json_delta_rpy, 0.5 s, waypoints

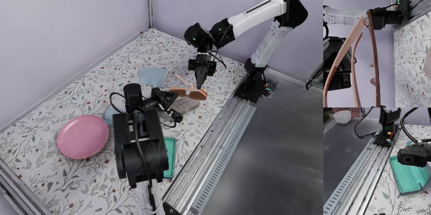R 135 -59 207, -37 86 -35, 93 36 -9, 2. L 203 -4 160, -36 -93 -11, 5 10 -99, 3. Camera -42 428 714, 36 -50 -79, -81 -58 0

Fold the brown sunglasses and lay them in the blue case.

{"right": {"position": {"x": 25.3, "y": 12.9, "z": -8.9}, "rotation": {"roll": 2.7, "pitch": -3.9, "yaw": -0.3}}, "left": {"rotation": {"roll": -0.1, "pitch": -0.1, "yaw": 0.0}, "grip": 0.00}}
